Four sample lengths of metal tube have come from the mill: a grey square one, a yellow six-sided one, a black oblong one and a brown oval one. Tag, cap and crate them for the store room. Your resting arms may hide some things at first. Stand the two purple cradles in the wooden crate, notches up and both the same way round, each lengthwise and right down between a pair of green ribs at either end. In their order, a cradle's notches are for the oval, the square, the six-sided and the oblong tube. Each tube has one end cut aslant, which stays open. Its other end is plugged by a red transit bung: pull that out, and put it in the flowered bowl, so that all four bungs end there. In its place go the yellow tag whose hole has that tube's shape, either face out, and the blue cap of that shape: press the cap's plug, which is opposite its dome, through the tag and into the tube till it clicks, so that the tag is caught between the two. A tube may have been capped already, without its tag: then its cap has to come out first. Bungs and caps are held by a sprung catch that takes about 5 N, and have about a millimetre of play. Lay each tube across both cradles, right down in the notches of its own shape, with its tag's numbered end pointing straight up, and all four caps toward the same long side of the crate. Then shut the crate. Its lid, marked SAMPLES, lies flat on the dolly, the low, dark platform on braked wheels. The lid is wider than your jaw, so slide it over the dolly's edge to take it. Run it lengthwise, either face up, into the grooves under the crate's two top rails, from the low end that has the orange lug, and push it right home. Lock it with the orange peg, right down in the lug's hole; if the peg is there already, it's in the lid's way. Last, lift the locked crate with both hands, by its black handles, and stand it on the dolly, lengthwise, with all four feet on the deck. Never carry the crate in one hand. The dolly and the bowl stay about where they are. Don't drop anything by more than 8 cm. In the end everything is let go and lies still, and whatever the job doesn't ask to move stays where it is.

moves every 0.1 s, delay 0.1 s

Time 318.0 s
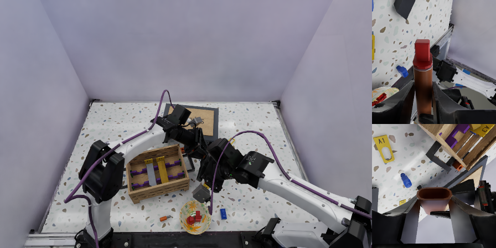C552 R521677334455585528423447536041 L528678346581557490557418498022

R501500500501500499521
R501500500501500499521
R501500500500500499520
L501499502
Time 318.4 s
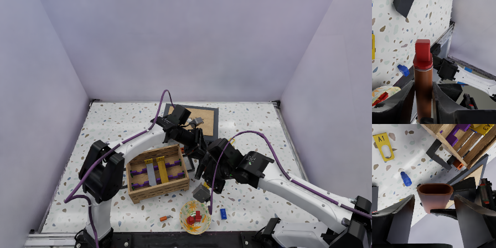C552 R521677335456585529423447536059 L528678345581557488557418496022

L501498503498497500490
L502498503498497500490
L501499503498497500490
R502499497 L500500505499497500490
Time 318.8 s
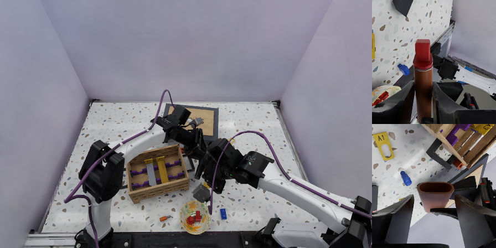C552 R521677335456585529423447536060 L528678345581557488557418496022

R505497495498500500500 L499502506
R506490494496503502500 L499502510506497498490
R507483493495506505500 L499502514512497497490
R505473493490515514481 L503493524528495493490
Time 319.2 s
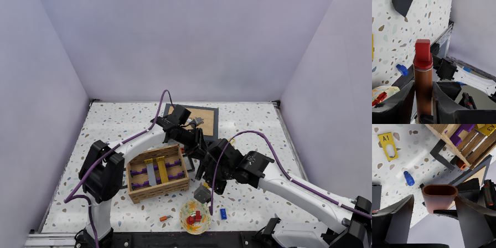C552 R522677334457586528422449537060 L528678345582556488556417497022

R506470493485525522481 L506483533542492490490
R504468498479536529486 L508458541559488485490
R501467503476543534500 L510437546570485481490
R499467508476545537500 L509428536573486480490
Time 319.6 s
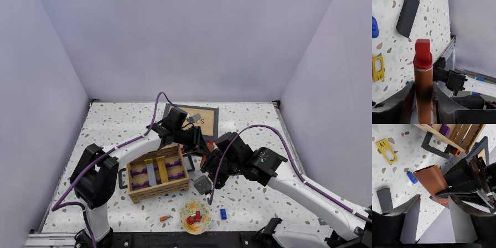C552 R524668335449581530443442558042 L528676351586550509551418474022

R499466511477545538500 L507426526571487480490
R497464511479544538500 L502430517568487481490
R495461511480542539500 L498433512566487481490
R496460512481542538500 L496443508560488483490
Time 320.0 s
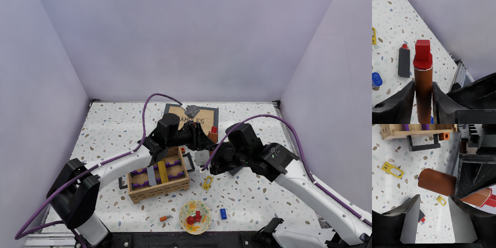C552 R527661338442572539492448585042 L530661353591521536541439432022

R499462513482542538500 L494450504555488485490
R502462514483543537500 L494466501542489489490
R504463515484544536500 L494479499532491492490
R506461517485545535500 L495488500520492494490
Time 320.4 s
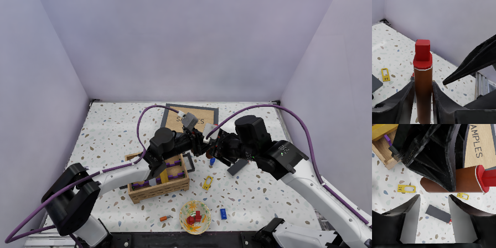C552 R528654341440562551540469586042 L531654352591496542539469413022

R507460520486545535500 L495495503513493496490
R507460520489542532500 L496496505508493497490
R507464519491538529500 L496498506506494498490
R504469517493530524500 L496498506505494498490
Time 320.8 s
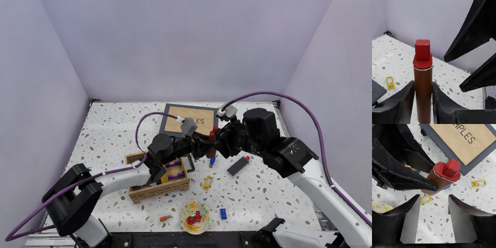C552 R530644344447555565576496565042 L530653350590489542539477411022

R503474515495523519500 L496499506504494498490
R501479512498516513500 L497500506503494498490
R500483509500510509500 L497500506503494498490
R500488507500507506500 L497500505502495499490
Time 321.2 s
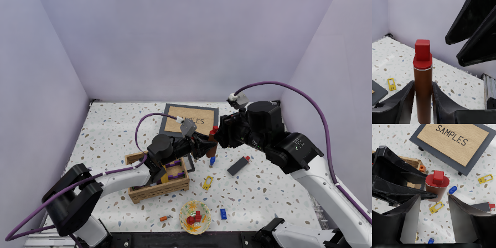C552 R530637348453550572587512549042 L530653351590488543540479411022

R501492506501505504500 L498501505502496499490
R500494505501504503500 L499501504
R500495504501503502500 L500502502
R500495504501503502500 L501504500
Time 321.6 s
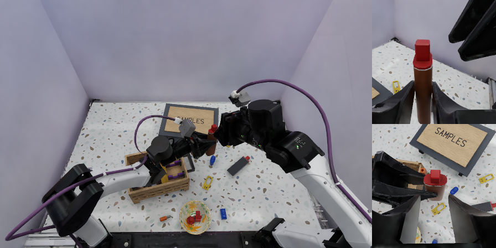C552 R530636348454550573588514546042 L529652352587485546543480412022

R501495505501503502500 L501505500
R501495504501502502500 L501505499
R500495503 L501503499
R499496502
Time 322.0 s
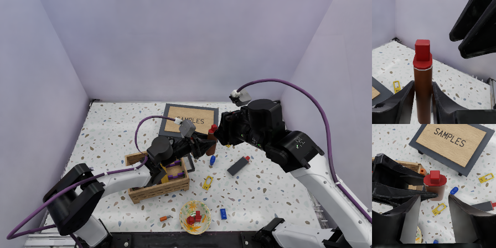C552 R530636349455549574588515544042 L529653352587485547544480412022

R499497502
R499498502
R499498502
R499498502
R500498501
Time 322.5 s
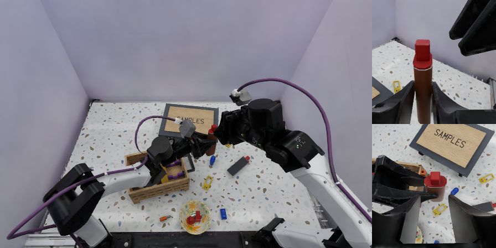C552 R530635349454549574588515544042 L529653352587485547544480412022

hold
hold
hold
hold
hold
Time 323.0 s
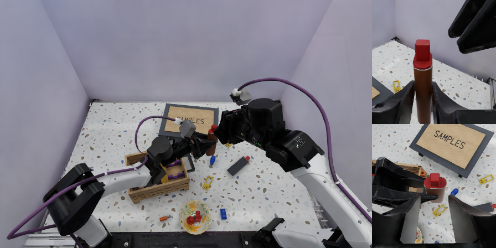C552 R530635349455548575589515544042 L529653352587486547544480412022

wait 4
R499502502
R498503504499500499500
R495507509498501498500
R493511512496501497500
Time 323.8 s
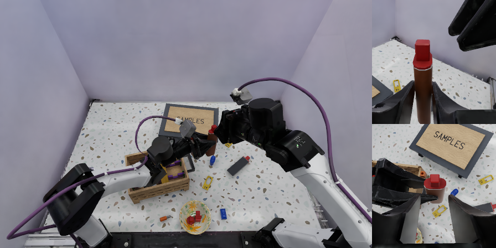C552 R530634350455548575589515544042 L529653352587486547544480412022

R493513512496501497500
R495512510496501497500
R497509507497501498500
R497507507498501498500
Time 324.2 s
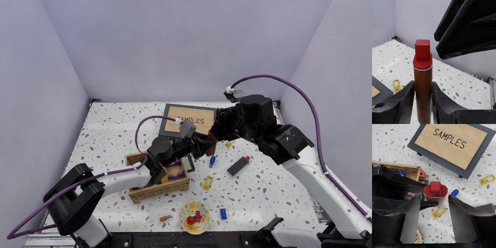C552 R528637353456552573589515543042 L529653352587486547544480412022

R498508507497501498500
R498508506497501498500
R498508506497501498500
R498509505497501498500
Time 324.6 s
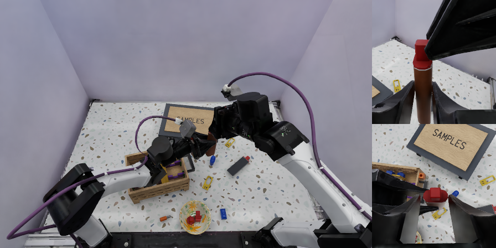C552 R527638355457553573589514543042 L529653352587486547544480412022

R499508503497500498500
R500507502498500498500
R501506500
R501505499
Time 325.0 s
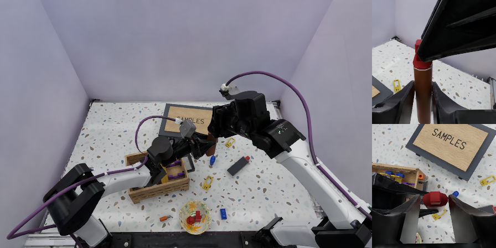C552 R526639357457554572589514542042 L529653352587486547544480412022

R501505499
R501505499
R501505499
R501505499
R501505499
R501505499
R501505499
R501505499
R500504499
R500504499
R500503500
